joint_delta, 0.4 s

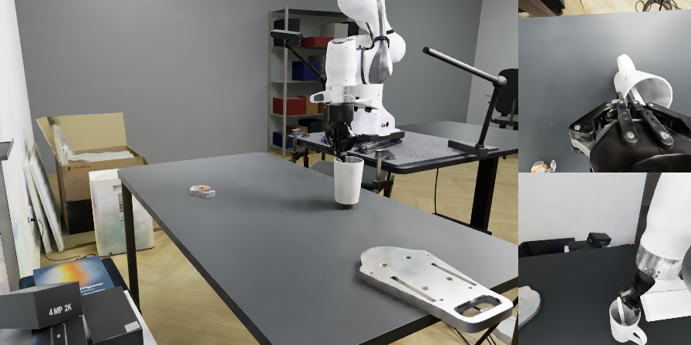R joints 28 24 7 -132 1 158 40, 427 312 137, -2 6 -100, 11 99 6, 6. Camera 1274 1206 417, -51 -82 -26, -85 53 0

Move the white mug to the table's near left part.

R508527494512505532521494
